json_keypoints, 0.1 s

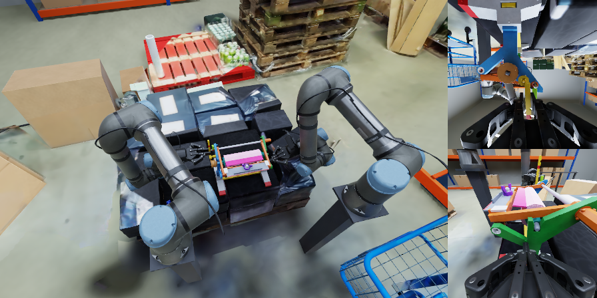R 367 -151 115, 0 87 -50, 100 0 0, 0. L 433 185 217, -1 -100 -6, 100 -1 -1, 19. Camera -264 245 1146, 59 -12 -79, -22 -98 -1
{"right": {"points": [366.6, -255.3, 175.7, 356.6, -151.4, 115.4, 376.6, -151.4, 115.5]}, "left": {"points": [433.5, 304.4, 223.8, 452.2, 184.5, 216.6, 413.4, 184.7, 216.9]}}

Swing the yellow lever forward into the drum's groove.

{"right": {"points": [366.4, -255.5, 175.6, 356.4, -151.7, 115.4, 376.5, -151.7, 115.5]}, "left": {"points": [434.5, 304.5, 224.5, 452.3, 184.6, 217.4, 415.3, 184.8, 217.7]}}
